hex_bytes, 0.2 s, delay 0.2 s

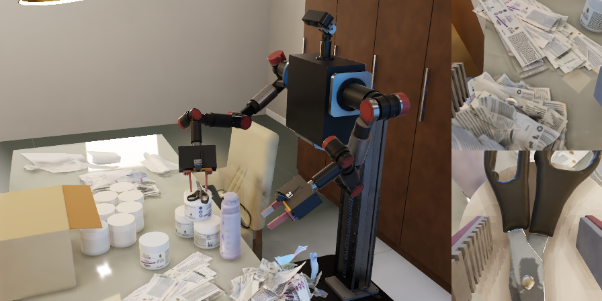R -99 745 1643, 7 76 -64, -99 0 -11, 47. L 131 706 1329, -79 58 -18, -21 1 98, 69. Camera 941, 0 34 94, 100 0 0

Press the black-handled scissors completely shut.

7FE7FC80280080080079B800800800800800800018
